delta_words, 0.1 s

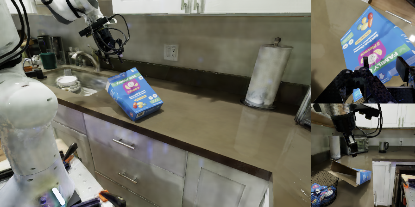R -181 199 819, 44 84 -30, -89 46 -2, 48. Camera 427, 0 45 90, 100 -1 0

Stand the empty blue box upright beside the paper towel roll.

R left 1 down 5 away 37 tipnear 9 ccw 10 tipright 1 close 7
